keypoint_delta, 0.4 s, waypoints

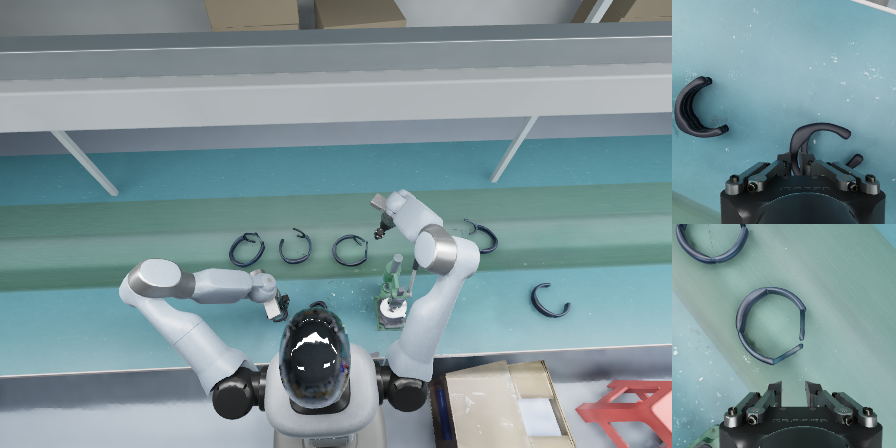R 171 1119 674, -13 98 18, 59 -6 81, 25. L -214 1294 425, 13 99 9, -91 15 -39, 10. Camera 1360, 0 84 55, 100 0 0

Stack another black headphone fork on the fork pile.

R500500500497500496503500504 L529496500542495502512495508
